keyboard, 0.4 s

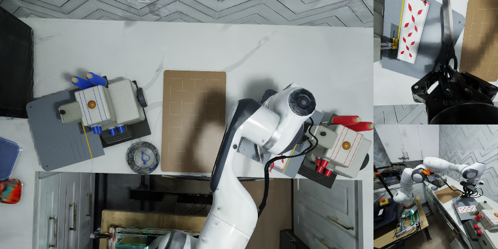R 276 1002 72, 0 100 -1, -100 0 8, 22. Camera 1147, 0 100 3, 100 0 0

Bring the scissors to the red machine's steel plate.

> d9 w1 q1 x22
